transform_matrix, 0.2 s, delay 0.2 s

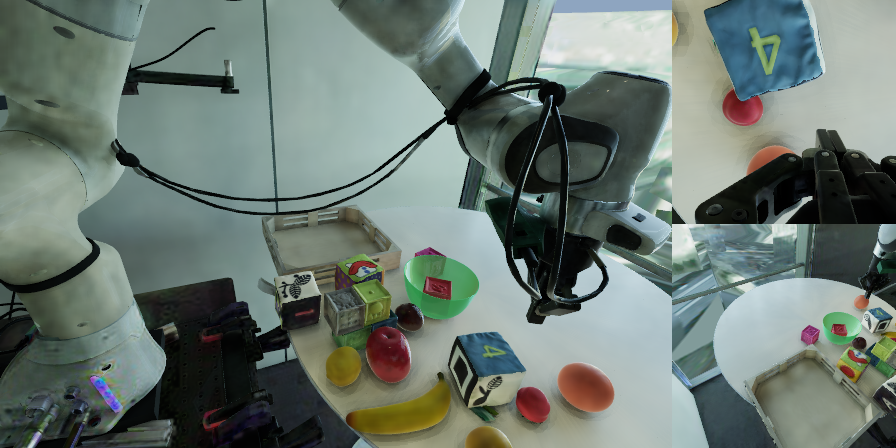R 638 -203 130, 3 1 -100, 53 85 2, 4. Camera 189 -449 493, 33 82 -47, 93 -36 4
matrix: -0.851 0.525 0.030 0.638 0.526 0.851 0.009 -0.203 -0.020 0.024 -1.000 0.130; gripper: 0.004

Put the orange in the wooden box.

matrix: -0.875 0.483 -0.001 0.687 0.483 0.875 0.006 -0.275 0.003 0.005 -1.000 0.106; gripper: 0.063
